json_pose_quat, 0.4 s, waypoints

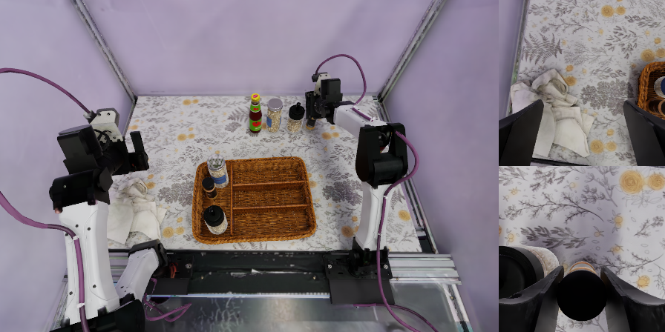R 579 -227 89, 77 10 -63, 14 -99 0, 39. L 246 357 277, 81 10 -58, 12 -99 0, 85. Camera -121 12 855, 50 2 -86, 1 -100 -2
{"right": {"position": [0.579, -0.227, 0.089], "rotation": [0.028, -0.901, -0.062, -0.428], "gripper": 0.039}, "left": {"position": [0.246, 0.357, 0.277], "rotation": [0.030, -0.888, -0.052, -0.456], "gripper": 0.085}}

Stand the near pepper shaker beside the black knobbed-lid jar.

{"right": {"position": [0.578, -0.230, 0.083], "rotation": [0.028, -0.903, -0.059, -0.425], "gripper": 0.024}}
